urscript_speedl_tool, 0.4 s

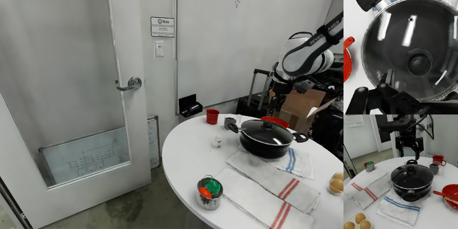R 506 365 732, 2 100 -1, -75 1 -66, 84. Camera 578, 0 45 89, 100 -1 0

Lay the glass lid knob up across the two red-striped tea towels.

speedl(in_tool([0.001, 0.001, 0.000, 0.00, 0.00, 0.00]), a=5)
rq_move(0)
